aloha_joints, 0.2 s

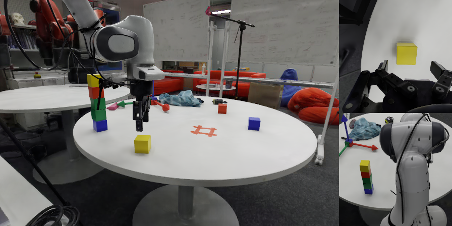R joints 7 11 -21 -140 9 150 38, 471 -126 90, 0 0 -100, 86 51 0, 89. Camera 25 -567 324, 77 57 -28, 59 -81 1
[0.128, 0.196, -0.372, -2.440, 0.150, 2.626, 0.660, 1.00]

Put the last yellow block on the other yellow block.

[0.122, 0.262, -0.354, -2.439, 0.212, 2.685, 0.617, 1.00]
